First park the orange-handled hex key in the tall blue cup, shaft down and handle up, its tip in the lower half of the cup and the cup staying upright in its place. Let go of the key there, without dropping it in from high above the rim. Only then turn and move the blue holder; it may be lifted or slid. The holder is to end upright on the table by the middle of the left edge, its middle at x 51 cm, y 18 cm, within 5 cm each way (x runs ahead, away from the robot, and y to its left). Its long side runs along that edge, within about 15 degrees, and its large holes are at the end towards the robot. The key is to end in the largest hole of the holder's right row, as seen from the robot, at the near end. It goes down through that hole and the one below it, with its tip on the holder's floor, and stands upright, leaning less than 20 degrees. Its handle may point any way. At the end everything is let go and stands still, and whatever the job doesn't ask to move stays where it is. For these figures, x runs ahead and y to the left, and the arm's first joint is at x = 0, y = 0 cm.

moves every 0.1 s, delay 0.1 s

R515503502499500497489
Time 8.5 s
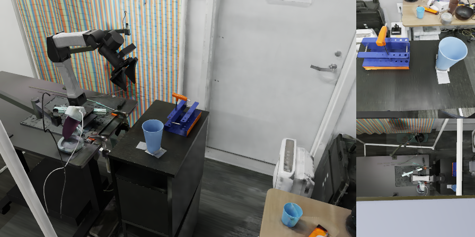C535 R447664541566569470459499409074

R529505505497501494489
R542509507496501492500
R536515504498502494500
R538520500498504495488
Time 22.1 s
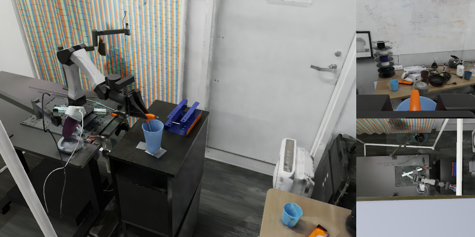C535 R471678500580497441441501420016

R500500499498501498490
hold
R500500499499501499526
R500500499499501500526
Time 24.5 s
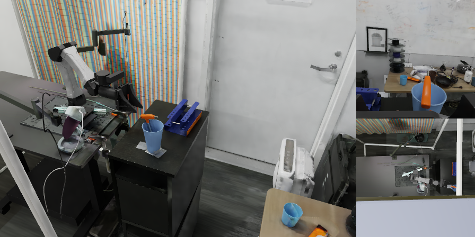C535 R460679517590499457457487411046

R503507536490474514500
R504505535490474513505
R506503534489473513505
R510498532489473512500
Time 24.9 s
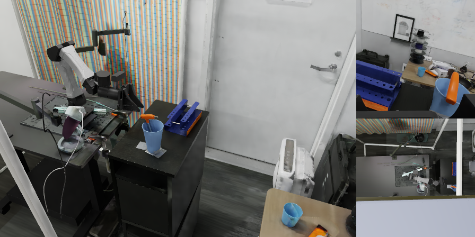C535 R461685526597512479482476405051

R513493531488473511500
R517494531488473511500
R519502530489473512500
R522508531491473514500
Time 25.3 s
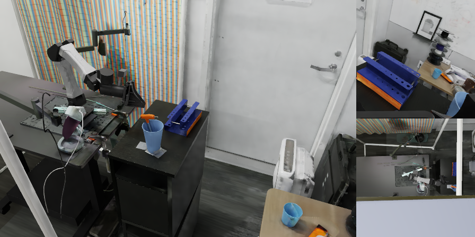C535 R466683533598520501508464407051

R522510529491473514500
R524507527491474514500
R526505526491474513500
R528506525491474513500
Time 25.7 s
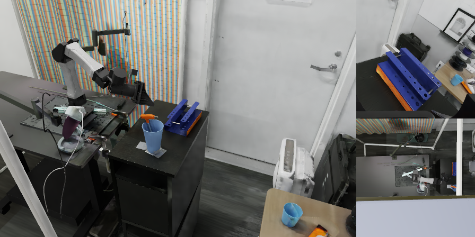C535 R475686539591535522536459416051

R529507523491474514500
R529509522491474514500
R528509522491475514500
R515507518495481511500
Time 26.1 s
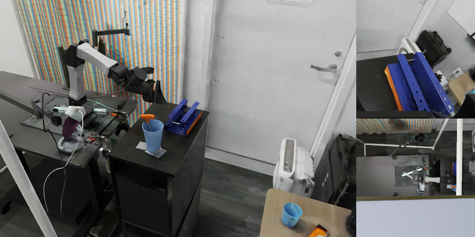C535 R488688544579549538560457432051

R510506518496483510500
R508505516497484510500
R513502515496485509500
R509501513497488507500
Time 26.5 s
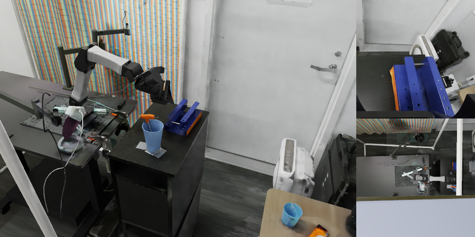C535 R495690546568557546573459445051

R503503514498489507500
R501502511499491507500
R504500507499492505500
R504500507499493505500
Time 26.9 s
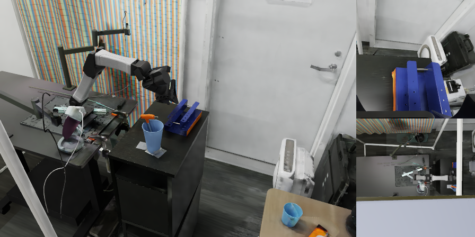C535 R498691549560562551580461453051

R503500509499493505500
R503500509499494504500
R503500508498494504500
R500501506499496504500
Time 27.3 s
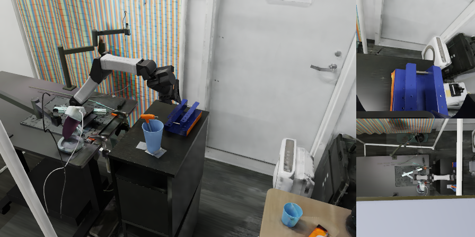C535 R500691550555565553583463459051

R498500504499497503500
R495500503500499503500
R496499502
R499497502
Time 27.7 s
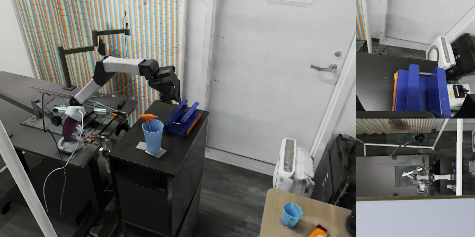C535 R500692551552566554585465461051

R501496501
R501496501
R501497501
hold
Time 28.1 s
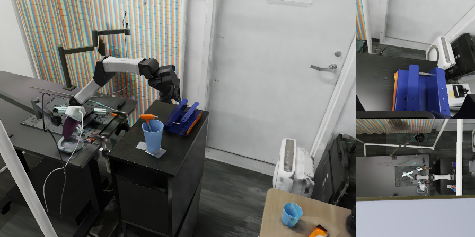C535 R500691551552566554585465461051

hold
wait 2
R502509502
R504515503
R505519504
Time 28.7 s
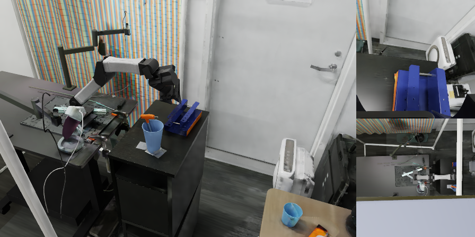C535 R500693551551567554586466461051

R507511503
R509502501499501495500
R508495499499502494500
R507494499499502494495
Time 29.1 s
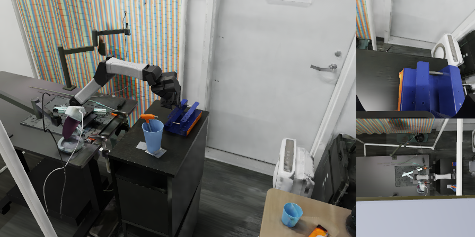C535 R500702553548568555587469462051

R507490499499502494495
R507487500499501494500
R504488501499501496500
R503488501499501496500
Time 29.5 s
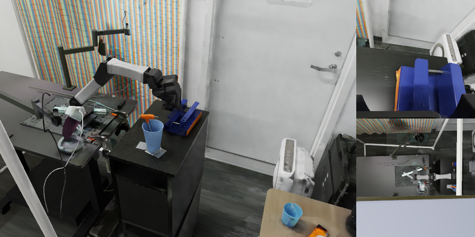C535 R502704553550567555587468462045

R503488500500501496500
R502488500500502497500
R501487500500502497500
R501487500500502497500
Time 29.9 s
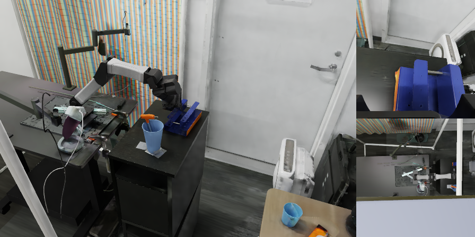C535 R503704553550567555586467462045

R501487500500501497500
R501486500499501497500
R501485500499501497500
R501488500499500497500
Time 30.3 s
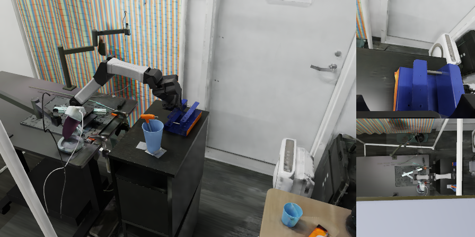C535 R503704553551567554586467461045

R500494500
hold
R499506500
R499506500
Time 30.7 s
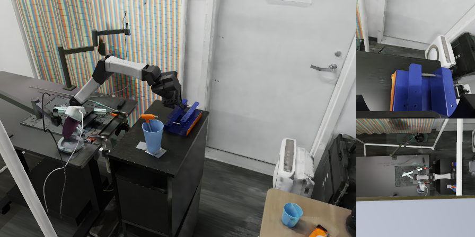C535 R503700553553566554585464461045

R499506500
R499506500
R499506500
R499506500
R499505500
R499505500
R500504500
R500504500
R500504500501500501460
R500504500501500501460
R500503500501500501468
R500503500501500501478
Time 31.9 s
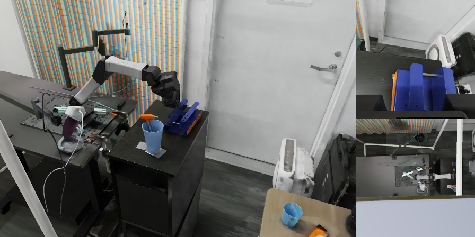C535 R503700553553566554585464461023

R500503500501500501478
R500503501501500501478
R498503509501508501490
R496502517501516501490
R494502520500523501490
R495502523500527503490
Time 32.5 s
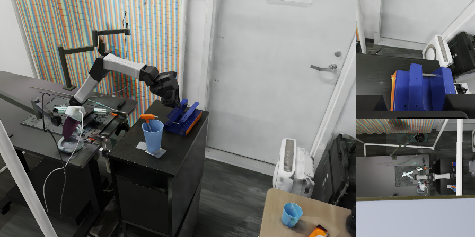C535 R502700556559564549580462454022

R498502521500529503490
R498502517500531503490
R497502511501533503490
R495502508501534503490
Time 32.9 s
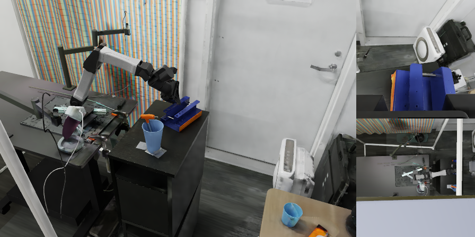C535 R503700564568565534568461438022

R494502505501535503490
R492502504502535503490
R491502503502535503490
R489502502502536503490
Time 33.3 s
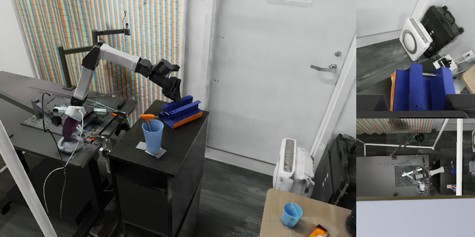C535 R504700569575565515550461423022

R488502499502536503490
R487502497502536503490
R488502496502536503490
R489502495502536502490
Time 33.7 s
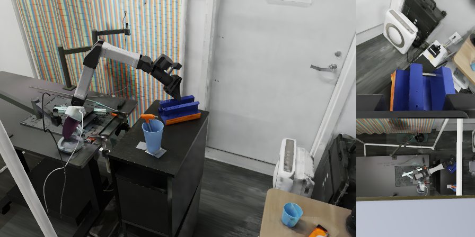C535 R504700573575565494527461412022

R491502496501535502490
R491502496501535502490
R490502497501535502490
R489502497501534501490
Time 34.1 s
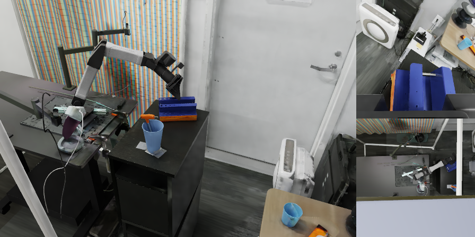C535 R505700575570566473501461408022

R488502496501534501490
R487502496501534501490
R488502495500528501490
R487502494500522501490
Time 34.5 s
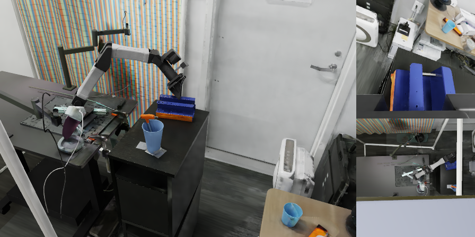C535 R505700576562565457479461411022

R486502494500515502490
R488502494500510502490
R490502496500507501490
R491502496500505501490
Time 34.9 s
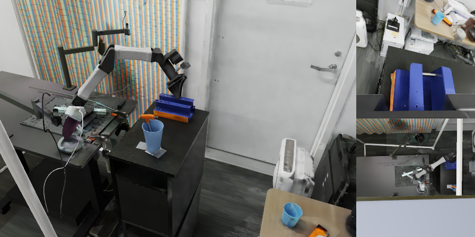C535 R504700575556565449468460414022

R492502497500504501490
R493502498500503501490
R494502499
R495502499
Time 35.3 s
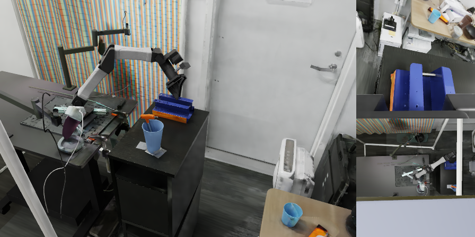C535 R503700574554565447465460415022

R496502500
R497502500
R497502501
R497502501
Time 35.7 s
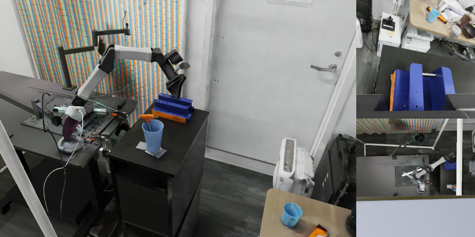C535 R503700574554565446464460416022

R498502501
R498502501
R499502501
R499502502
R499502501
R499502501
R499501501
R499501501
R499501501
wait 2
R499501501500499502535
R499501501500499502535
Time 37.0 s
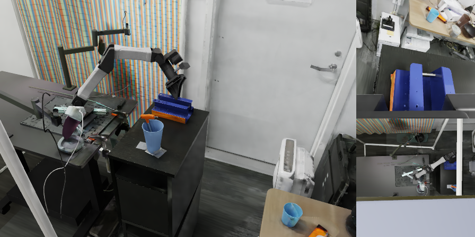C535 R502700574554565446464460416023

R499501501500499501532
R508494498499501495510
R513490498499501492500
R515487498499501491500
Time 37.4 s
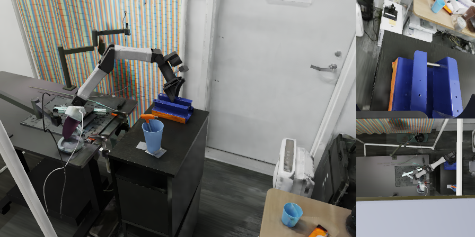C535 R498704575549570448469458414055

R514488499499501492500
R511489499499501493500
R508490498499501495500
R497481504499501496500
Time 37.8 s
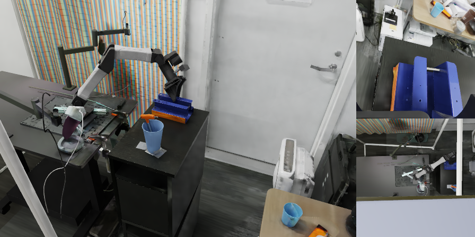C535 R501703575552568448467460415055

R485472511
R473457516499503497500
R463439520500505496500
R457428509500508493500
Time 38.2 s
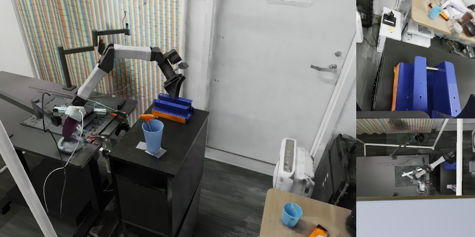C535 R497698579552566446467458416055

R453424494500511491500
R455445472500511493495
R461467457500511495495
R467487449500510498500
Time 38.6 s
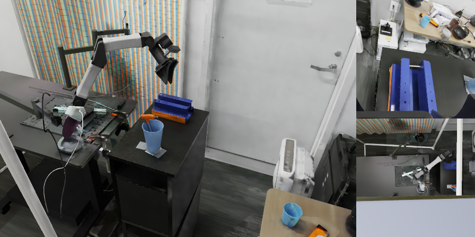C535 R487678577555561443457462418047

R479497462500507499500
R485497466500505497500
R486493468500504496500
R481489462500504495500
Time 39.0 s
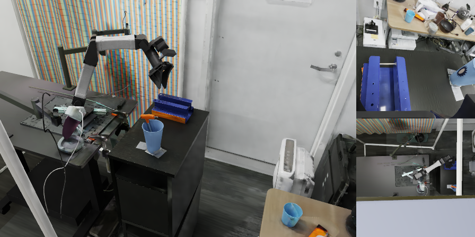C535 R482681564549560437451460423050

R486485470501503494500
R485486467501503494500
R486488468501502494500
R482493464501502495500
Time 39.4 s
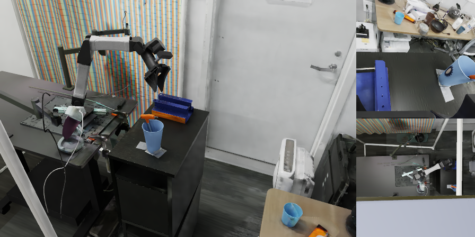C535 R478678553548557434444462426050

R486494472502501496500
R486492472502501496500
R487491472502501495500
R483493466501501495500
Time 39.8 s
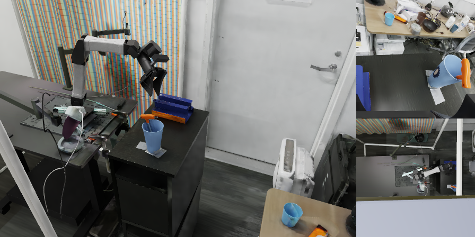C535 R475677542547556432440463429050

R485494473501501496500
R485493472501501496500
R487492472501500495500
R484493469501501495500
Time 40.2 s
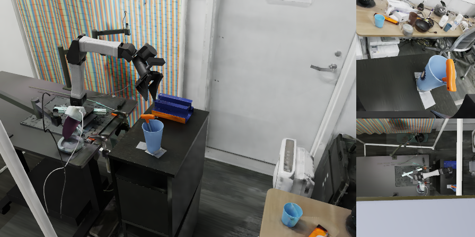C535 R471676531546554429436465432050

R485494474501501496500
R487493478501500496500
R490494484501499496500
R490496486501499497500
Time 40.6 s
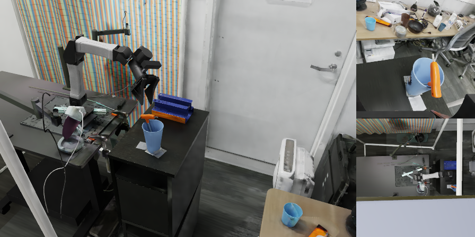C535 R467676521544552427432467435050

R489496486
R490495489
R491496493501499498500
R492496495501499498500
